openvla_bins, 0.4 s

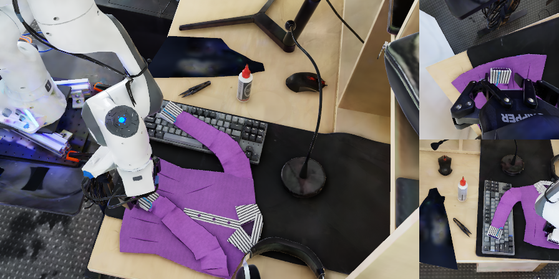R -173 145 1193, 0 53 85, 52 -72 46, 71. Camera 1120, 1 -53 -85

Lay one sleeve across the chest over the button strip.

128 128 128 129 127 129 101
